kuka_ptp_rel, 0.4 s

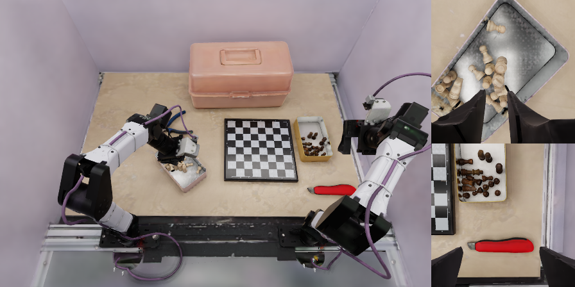R joints -39 70 74 -65 -21 -33, 233 -433 225, 57 0 -82, 0 -100 0, 89. L joints -20 88 62 -54 29 76, 254 151 93, -5 -51 -86, -99 14 -3, 26. Camera -162 13 956, 49 0 -87, -1 -100 0

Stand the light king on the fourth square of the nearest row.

L: PTP_REL {A1 -0.02, A2 0.92, A3 -1.69, A4 2.93, A5 -0.17, A6 -0.54}
L: GRIP(25.5)
